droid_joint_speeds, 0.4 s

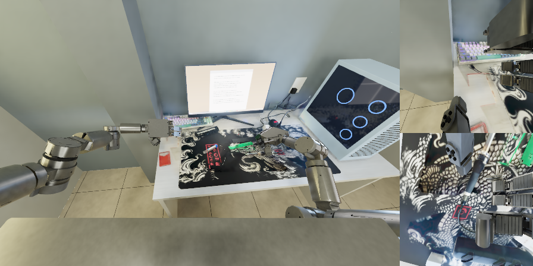R joints -74 101 -82 91 20 -51 127, 552 -410 28, -23 -16 -96, -97 15 21, 58, tips -60 -58 142, -73 -123 140, -51 -144 139, -6 -90 64. L joints -139 -87 -157 2 -21 -75 -12, 613 196 75, 38 22 -90, 57 -82 4, 94, tips -60 62 142, -80 167 130, -58 193 128, -11 105 32. Torso joints 28. Base. Camera 57 -1 686, 69 -1 -72, 0 -100 1

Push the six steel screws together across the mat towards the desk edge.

[-0.08, 0.33, 0.04, 0.18, -0.47, 0.05, 0.20, 0.51, 0.000, 0.000, 0.000, 0.000, 0.000, 0.000, 0.000, 0.000, 0.000, 0.000, 0.000, 0.000, 0.00, 0.00, 0.00, 0.00, 0.00, 0.00, 0.00, 0.26, 0.000, 0.000, 0.000, 0.000, 0.000, 0.000, 0.000, 0.000, 0.000, 0.000, 0.000, 0.000, 0.000, 0.000, 0.000, 0.000]
